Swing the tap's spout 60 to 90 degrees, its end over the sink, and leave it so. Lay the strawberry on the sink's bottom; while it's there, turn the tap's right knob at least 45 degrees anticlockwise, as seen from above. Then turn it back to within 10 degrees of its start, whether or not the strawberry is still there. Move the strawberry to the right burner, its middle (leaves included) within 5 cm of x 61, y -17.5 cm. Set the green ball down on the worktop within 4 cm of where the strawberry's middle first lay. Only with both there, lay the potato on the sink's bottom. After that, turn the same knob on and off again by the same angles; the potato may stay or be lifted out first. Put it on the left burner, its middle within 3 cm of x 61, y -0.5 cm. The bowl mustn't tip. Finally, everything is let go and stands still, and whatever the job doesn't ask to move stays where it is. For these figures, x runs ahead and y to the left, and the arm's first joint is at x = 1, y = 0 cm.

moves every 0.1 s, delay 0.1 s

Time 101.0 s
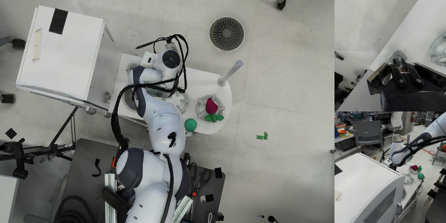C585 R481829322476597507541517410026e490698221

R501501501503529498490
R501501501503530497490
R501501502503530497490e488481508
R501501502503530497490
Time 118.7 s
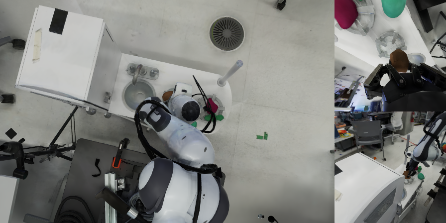C585 R503816289481595523418497442051e509662215

R511519506500496501490
R509522506500496501490
R509522506500496500490
R509521506501496500490
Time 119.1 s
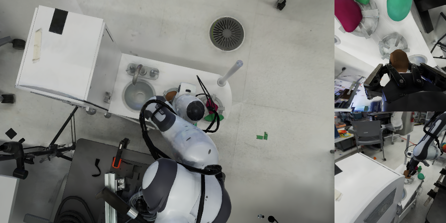C585 R506818289480595523418497442051e510664215

R508520506501496500490
R507520506501496500490
R506520505500496500490
R505518505500496500490
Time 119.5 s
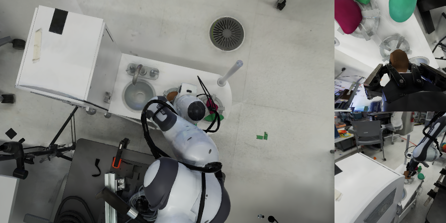C585 R507822289480595523419497442051e511667215

R505515505500496500490
R504512505500496500490
R504510505500496500490
R504509505500496500490
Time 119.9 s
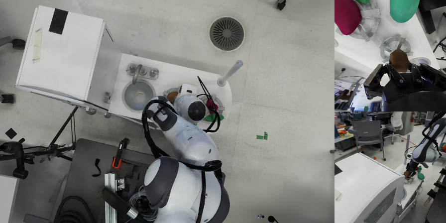C585 R507823290480595523419497442051e511669215

R504508504501497500533
R503507503501499500533
R501504501500499501533
R500502501500500501525
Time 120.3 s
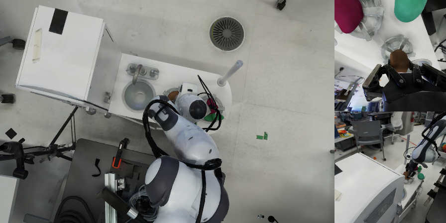C585 R508825290480595523420497440064e511671215

R500499501500500501515
R499497500500500500505
R498497500
R498498499
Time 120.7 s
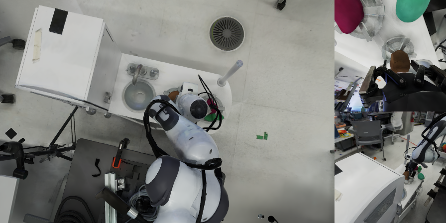C585 R509826291479595522421497439084e511672215

R498498499
R498498499
R498498499
R499498499
R499498498
R499498498
R499498498
R500498499
R500498499
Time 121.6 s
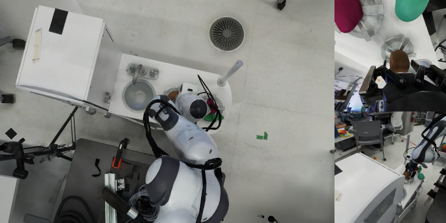C585 R508826291479595522421497439084e511672215

R501498499
R501498500
hold
hold
hold
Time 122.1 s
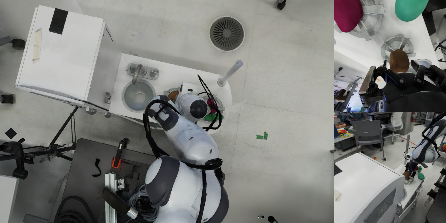C585 R508825291479595522421497439084e511671215

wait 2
R502492497
R504483495
R506469492
R507458489
R505454487
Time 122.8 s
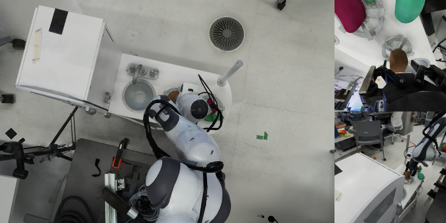C585 R509821290479595522421497439084e512667214

R501453486
R498459487
R496465489
R495474491
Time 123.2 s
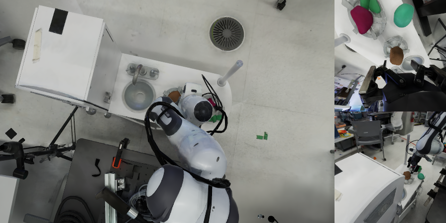C585 R511809287480595522421498438084e513656211

R495480494
R496487497
R497492499
R498496501501502502500
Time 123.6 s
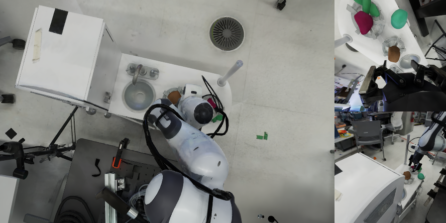C585 R510804285480596521422497438084e513650209

R498497503501502502500
R499498504501502502500
R499498505
R499498504
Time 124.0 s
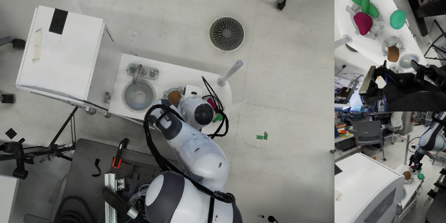C585 R510803284479595522421497439084e513649209

R499499504
R500500503
R501500502
R501501502
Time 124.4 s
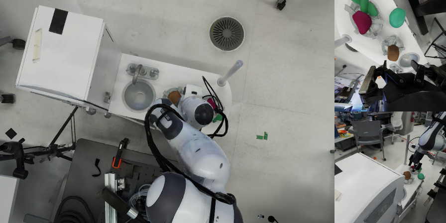C585 R510803285479595522420496440084e513649209

R501501501
hold
hold
hold
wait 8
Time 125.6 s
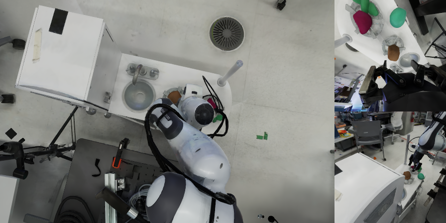C585 R510803285479595523420497439084e513649209

hold
hold
hold
hold
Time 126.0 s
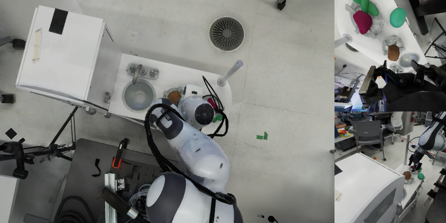C585 R510803285479595522420497439084e513649209

done
